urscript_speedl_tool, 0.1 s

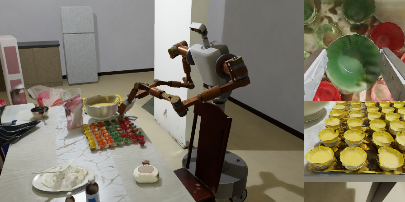R -187 772 2211, -88 36 -31, -34 -2 94, 84. L -223 782 1812, -44 88 18, 37 0 93, 38. Camera 857, 0 34 94, 100 0 0

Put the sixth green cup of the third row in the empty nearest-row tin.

speedl(in_tool([0.000, 0.000, 0.000, 0.00, 0.00, 0.00]), a=5) # right
rq_move(2) # right
speedl(in_tool([-0.098, 0.108, -0.012, -0.03, 0.01, 0.06]), a=5) # left
rq_move(147) # left
